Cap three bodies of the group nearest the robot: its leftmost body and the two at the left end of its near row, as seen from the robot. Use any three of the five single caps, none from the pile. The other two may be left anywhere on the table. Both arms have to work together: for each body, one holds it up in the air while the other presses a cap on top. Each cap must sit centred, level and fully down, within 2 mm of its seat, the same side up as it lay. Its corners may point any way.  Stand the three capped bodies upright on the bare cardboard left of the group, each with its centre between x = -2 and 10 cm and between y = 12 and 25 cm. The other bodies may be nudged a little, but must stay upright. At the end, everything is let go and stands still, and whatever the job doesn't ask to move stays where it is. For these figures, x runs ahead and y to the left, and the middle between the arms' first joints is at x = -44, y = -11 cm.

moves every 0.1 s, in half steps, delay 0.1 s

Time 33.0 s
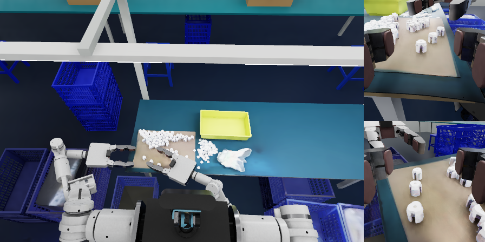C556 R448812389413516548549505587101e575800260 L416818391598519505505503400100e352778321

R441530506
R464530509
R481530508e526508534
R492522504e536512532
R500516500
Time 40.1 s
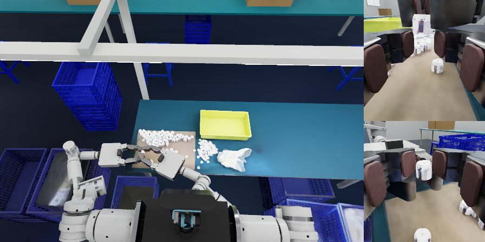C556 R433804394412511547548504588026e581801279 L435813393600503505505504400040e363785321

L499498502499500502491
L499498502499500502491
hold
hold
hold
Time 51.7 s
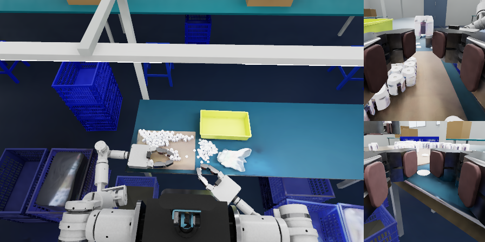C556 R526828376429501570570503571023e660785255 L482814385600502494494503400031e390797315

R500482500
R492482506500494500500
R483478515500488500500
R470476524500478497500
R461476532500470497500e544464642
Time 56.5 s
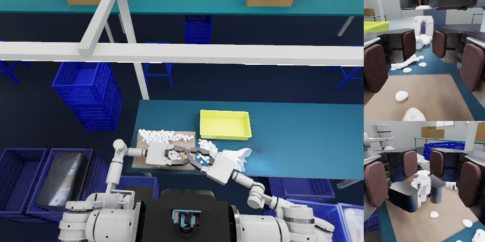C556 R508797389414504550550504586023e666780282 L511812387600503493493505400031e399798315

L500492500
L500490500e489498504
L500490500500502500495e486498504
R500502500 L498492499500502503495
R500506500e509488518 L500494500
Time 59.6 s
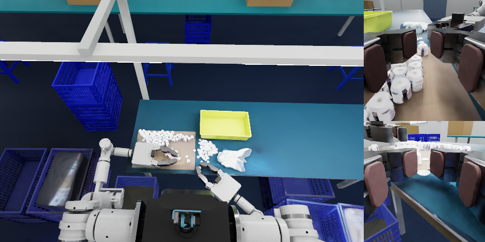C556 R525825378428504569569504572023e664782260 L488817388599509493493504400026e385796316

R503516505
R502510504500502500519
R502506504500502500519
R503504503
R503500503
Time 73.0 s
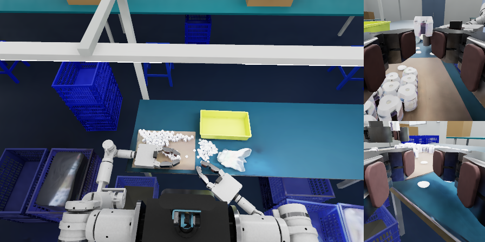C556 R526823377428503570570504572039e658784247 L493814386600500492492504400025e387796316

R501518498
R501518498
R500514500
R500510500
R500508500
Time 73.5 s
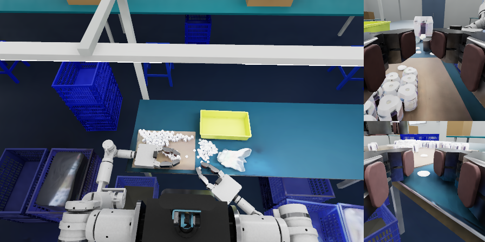C556 R526827377428504570570504572040e659785251 L493814386600500492492504400025e387796316

R500508500e507498516
R500506500e509496518
R500506500
R498504499
hold
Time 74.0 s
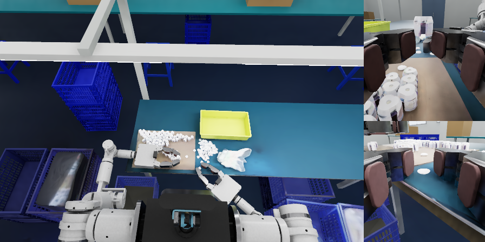C556 R526828377428503570570504572040e660784253 L493814386600500492492504400025e387796316

hold
hold
R500502500500500500483
R500502500500500500483
hold
hold
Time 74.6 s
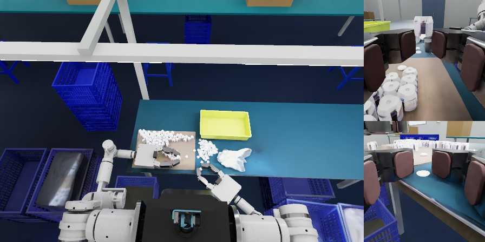C556 R526828377428503570570504572022e660785253 L493814386600500492492504400025e387796316

hold
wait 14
R500496500
R500494500
R502494501500500500520
R500494500500500500520
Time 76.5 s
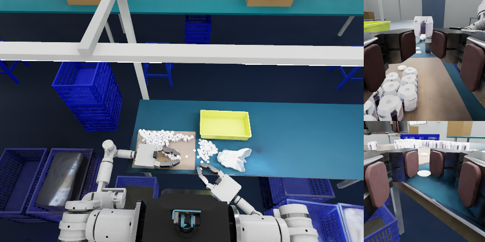C556 R526828377428503569570504572030e660784253 L493814386600500492492504400025e387796316

R503496497
R505498497
R508500494
R512502489
R508506494
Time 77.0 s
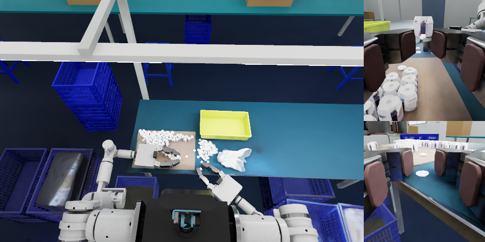C556 R528828376428503570570504572041e661783253 L493814386600500492492504400025e387796316

R501508498
R500504500e507498511
Re505496509
hold
hold
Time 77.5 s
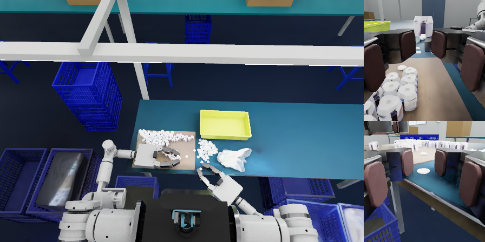C556 R528828375428503570570504572041e662783254 L493814386600500492492504400025e387796316

hold
R500500500500500500483
R500500500500500500483
hold
hold
hold
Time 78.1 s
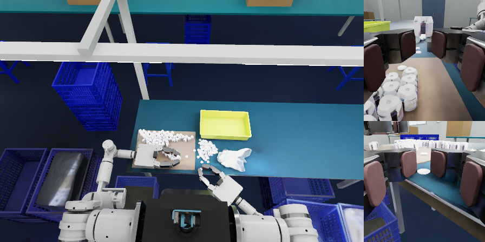C556 R528828375428503570570504572023e662783254 L493814386600500492492504400025e387796316

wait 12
R500502500
R500504500500500503500
hold
R500504500502500501500
R500504500503500500500
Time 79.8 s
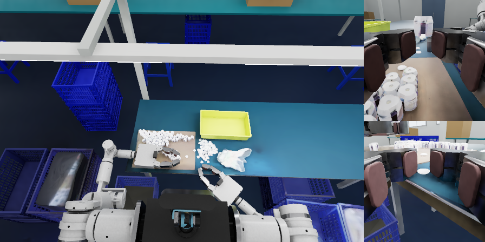C556 R528828375428501570570504572023e662783255 L493814386600500492492504400025e387796316

hold
Re505498512
R500500500e507496514
R498498499
R500490500
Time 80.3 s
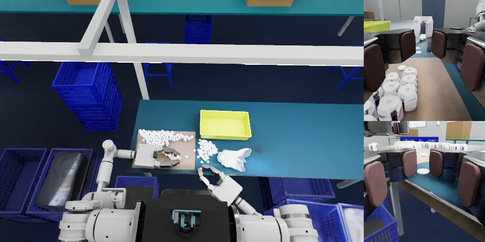C556 R528828376428501570570503572023e663783257 L493814386600500492492504400025e387796316

R500482500
R491480505500494500500
R483480512500488500500
R469478522500480497500
R458478530500472497500
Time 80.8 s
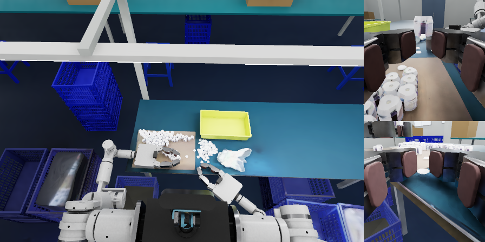C556 R525825377424502565565505576023e666781263 L493814386600500492492504400025e387796316

R461468532501476498500e527466625
R462464531501480496500e521462613
R466446526503488497500
R473436524
R469434519 L502500501
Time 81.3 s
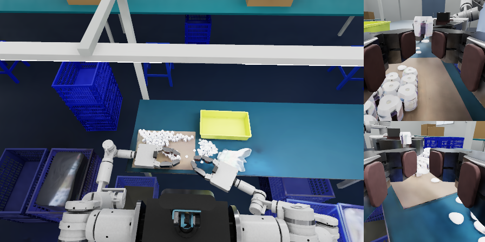C556 R515815384414504550551503586023e670775285 L493814386600500492492504400025e388796316

R469432519e494502511
R479440514e495502509 L520500501500498500500
R484446510 L537502502
R494462508 L548504501
R499478504 L557504503
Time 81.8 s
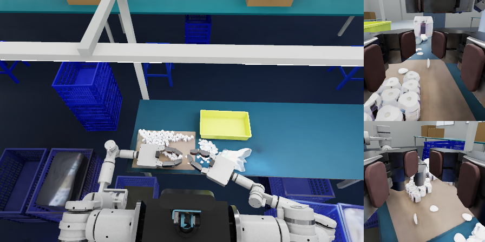C556 R509800388414504550551503586023e669777285 L498815386600500493493504400025e390797316

R499492502 L553498502
L546496501
L531494500
L517488498
L508492499
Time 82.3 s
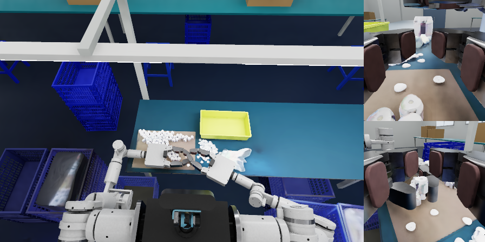C556 R509798388414504550551503586023e668778283 L509814387600500493493504400025e396797316

L504496498
hold
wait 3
L494502501
L489504501
L472504500
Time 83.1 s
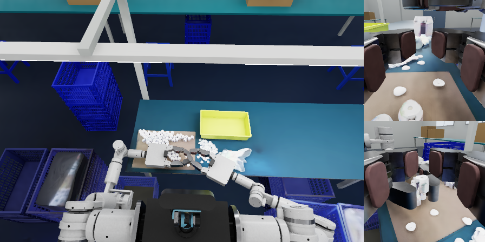C556 R508798388414504550551503586023e668778283 L510814387600500493493504400025e396798315

L456504500
R507504501499506502540 L446504500
R514508501500510500540 L440502497
R531522500499528502540 L445502501
R549534504497544503538 L452502502
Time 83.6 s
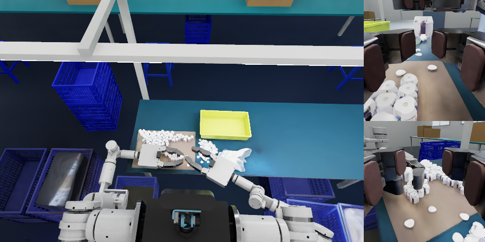C556 R511799388417504556556501583074e660783270 L497815386600500493493503400025e390797315

R563546505492552506517 L474502500
R559542504496552505500 L493502499
R556546502496550505500
R553544502497548503500
R534546499496534502500
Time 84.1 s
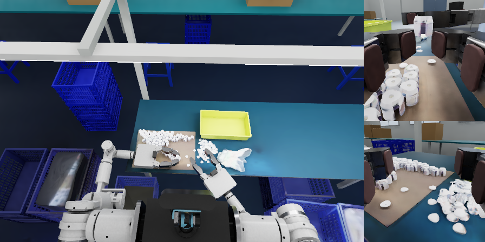C556 R526810389451503587587503549101e615791221 L492815386600500493493503400025e387797315

R517550498496518502500
R507542501499508502500e508508512
R498536499
R497520497
R498506499
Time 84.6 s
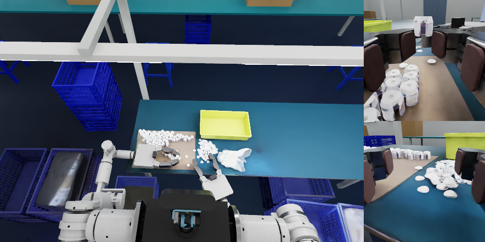C556 R530822389463505593593504537101e606789217 L492815386600500493493504400025e387797315

hold
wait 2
R497500500500500500460
R497502500498500499460
R497504500494500498460
R496504502493500496460
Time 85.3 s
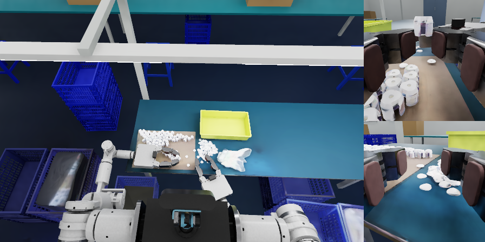C556 R530822389463506593593504537046e605789217 L492815386600500493493504400025e387797315

R496504502494500498488
R496506502494500498494
R496508502493500496500
R497506503494502498500
R499512502
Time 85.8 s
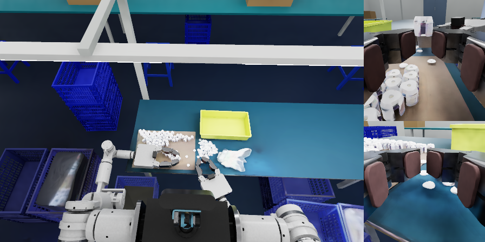C556 R528823389462512592593504537016e594785213 L492815386600500493493504400025e387797315

R498520499497500500500
R498520499
R500514500
R498512499
R498512499
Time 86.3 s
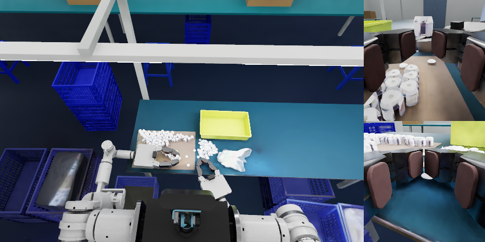C556 R529827389463514592593504537015e593785213 L492815386600500493493504400025e387797315

R498508493
R496504486
R494504479
R495504475
R493502474
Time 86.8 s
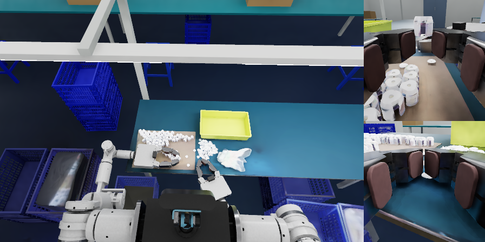C556 R528827387464513592593504536015e596785213 L492815386600500493493504400025e387797315

R493502474
R493502474
R495502475
R497494482
R496486489e483482483
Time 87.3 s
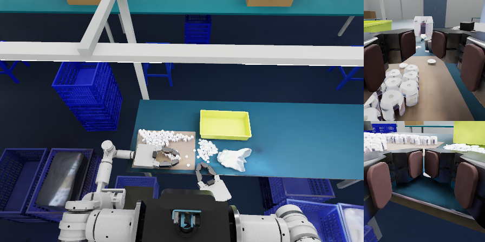C556 R527827381463513592593504536015e601783210 L492815386600500493493504400025e387797315

R501470496503490500540
R505456497506482502540
R511450499512472504540
R511448499515464504540
R508488499511476499525
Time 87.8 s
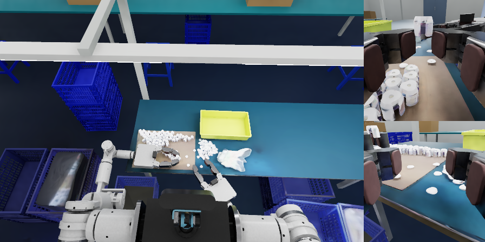C556 R528818379448507585585506552085e620785215 L492815386600500493493504400025e387797315

R503524500504490498509
R497532497
R498528499
R497514500
R498504499
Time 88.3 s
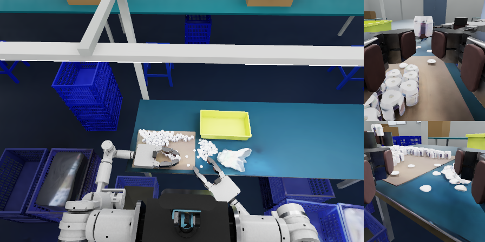C556 R529821379442504581581504558101e640787229 L492815386600500493493504400025e387797315

hold
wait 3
R499504502501498498460
R499506502501498498460
R502510501500500500477
R500512500500500500480
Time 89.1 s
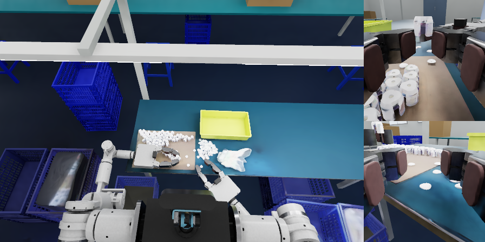C556 R529822379441503581581504559041e641788230 L492815386600500493493504400025e387797315

R500516500
R500518503
R499518502e493504502
R500516500e493504499
R500512500
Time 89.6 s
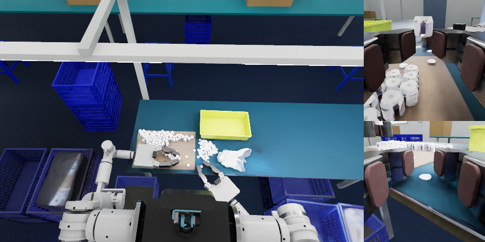C556 R529827380441504581581504559041e642789232 L492815386600500493493504400025e387797315

R500510500
R498508499
R498508499
R500506500
R500504500
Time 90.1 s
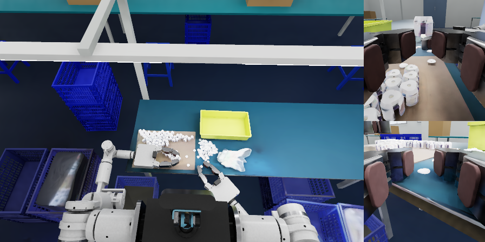C556 R529828380441503581581504559041e641789233 L492815386600500493493504400025e387797315

hold
hold
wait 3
R498498499
R500500497
hold
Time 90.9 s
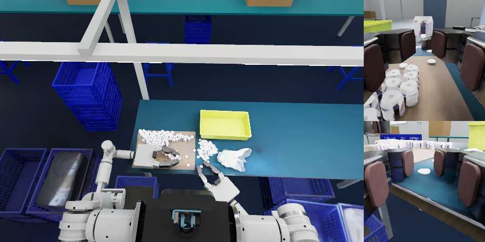C556 R529828380441503581581503559041e641789233 L492815386600500493493504400025e387797315

R500502500
R500504500
hold
hold
hold
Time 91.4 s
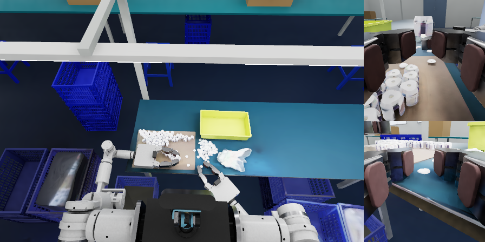C556 R529828380441503581581503559041e641789233 L492815386600500493493504400025e387797315

hold
R501502498500500500483
R501502498500500500483
hold
hold
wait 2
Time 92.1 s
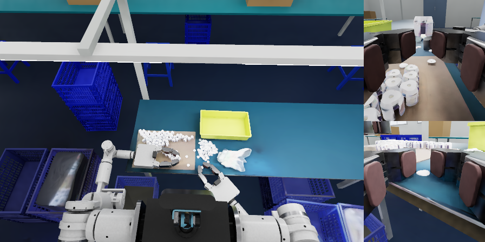C556 R529828380441503581581504559023e642789234 L492815386600500493493504400025e387797315

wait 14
R499500502
R500502500500500503500
R500504500
R498504499502500501500
R500502500503500500500
hold
hold
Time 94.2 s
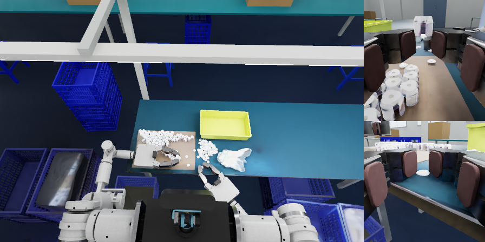C556 R530828380441500581581503558023e642790235 L492815386600500493493504400025e387797315

R498500499
R498498499
R500490500
R500482500
R500484500
R500488500
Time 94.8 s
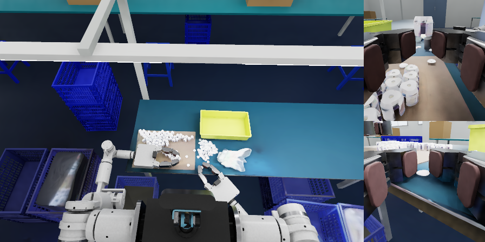C556 R529827379441501581581502559023e642789234 L492815386600500493493504400025e387797315

R500494500
hold
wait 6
R493498502500498500500
R485498506500494500500
R473496511499488502500
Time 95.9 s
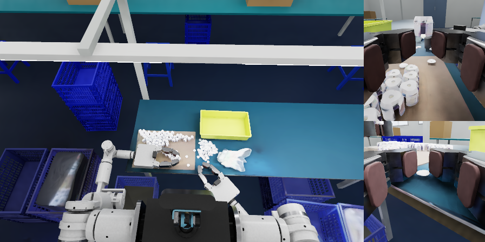C556 R528826380440502580580503560023e643789235 L492815386600500493493504400025e387797315

R462494515500484500500
R456492519501484498500
R455492520502484501500
R455492520502482501500e532504593
R455494520501482498500e534498600
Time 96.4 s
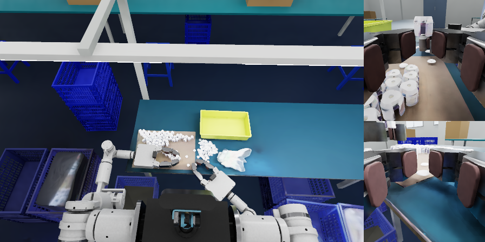C556 R517825384429501570570504571023e648792250 L492815386600500493493504400025e387797315

R462494518501484498500
R467494515500486500500
R480498509500492500500
R492498504
Re511492522
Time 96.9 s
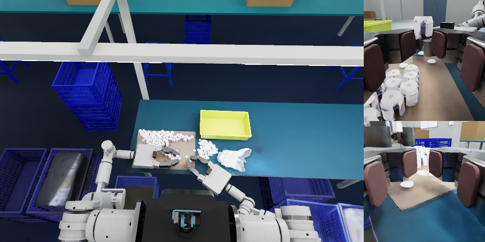C556 R509823388422501562562504578023e653791269 L492815386600500493493504400025e387797315

Re512492520
hold
hold
hold
hold
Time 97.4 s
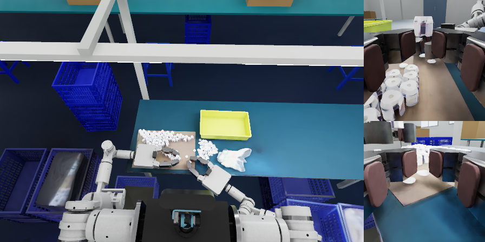C556 R509824387421501562562505578023e654790271 L492815386600500493493504400025e387797315

hold
R499492502500498500500
R499484502
R499466502501494498500
R496452502501490498500e534472538
R499446504501490498500e537468543
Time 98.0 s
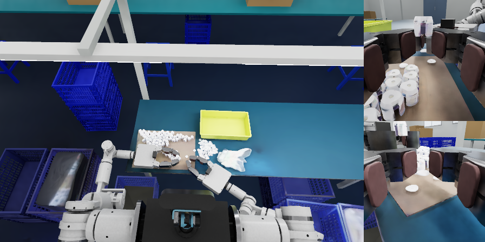C556 R508819387419502559559504581023e657788274 L492815386600500493493504400025e387797315

R497446503500492500500
R497446503500492500500 L504500501
R496446502501490498500e533462548 L509500502
R499452504501492498500e530464545 L526504500
R499458502500494500500 L540506502
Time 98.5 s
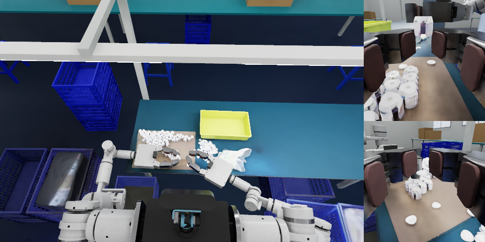C556 R507804389415502552552504585023e665781283 L493815386600500493493504400025e388797315

R499470502 L548504501499500502500
R500482500 L552506499
R500490500 L550502499
Re505492509 L544500500
Re507490514 L531496500
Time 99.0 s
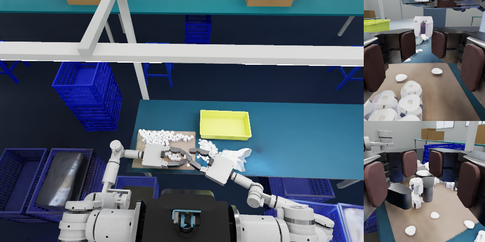C556 R507799388414502550550504586023e667778286 L507816387600501493493504400025e394797316

L520490498
L511492499
L506496499
hold
hold
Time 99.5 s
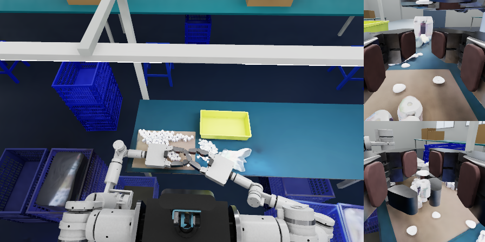C556 R507799388414502550550504586023e668777287 L510815387600501493493504400025e397798315

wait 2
L501498498
L501496498
L501494498
L503494497
L503496497
L503496500
